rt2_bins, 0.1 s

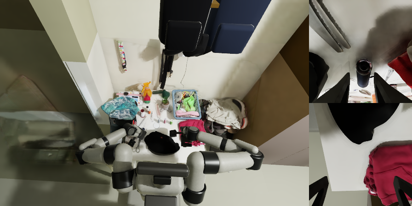R 301 -181 148, -1 0 -100, 100 -2 -1, 89. L 398 123 28, 41 -13 -90, 50 86 11, 32. Camera -140 40 1215, 57 -1 -82, 2 -100 3

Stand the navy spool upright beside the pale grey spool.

0 128 128 128 128 128 128 2 128 128 126 128 128 128 166
